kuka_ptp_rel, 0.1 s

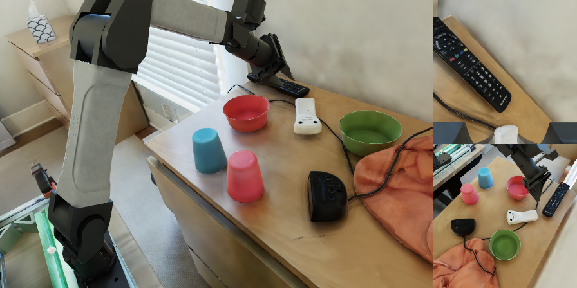R joints 20 126 96 -11 8 -41, 559 145 87, 75 12 -65, 58 -58 57, 30. Camera 97 -365 460, 33 71 -63, 84 -53 -16

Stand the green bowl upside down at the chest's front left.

PTP_REL {A1 -0.58, A2 -0.77, A3 -1.43, A4 0.78, A5 2.45, A6 4.83}
GRIP(31.2)
